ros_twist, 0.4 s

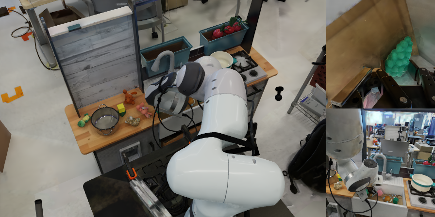R 672 -147 -76, 35 18 -92, 46 82 33, 43. Camera -193 242 1140, 55 -26 -79, -43 -90 0

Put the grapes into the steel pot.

twist: {linear: {x: -0.027, y: -0.005, z: 0.087}, angular: {x: 0.00, y: 0.00, z: 0.00}}
gripper: {position: 0.002}
